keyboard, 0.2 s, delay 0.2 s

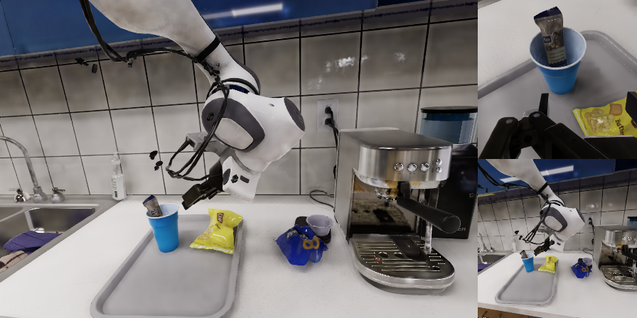R -126 251 558, -65 63 42, 59 7 81, 79. Camera 414, -2 25 97, 100 7 0

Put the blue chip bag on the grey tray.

> d52 f6 s9 k8 e7 l5 z8
